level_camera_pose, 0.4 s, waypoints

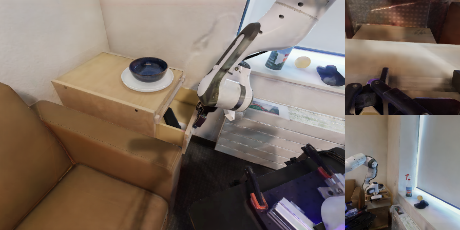R 148 578 561, -29 95 9, -34 -1 -94, 85. Camera 470, 4 70 72, 100 -6 0
R537645390471595509466499406085

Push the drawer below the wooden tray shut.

R518647401458589517463500407085
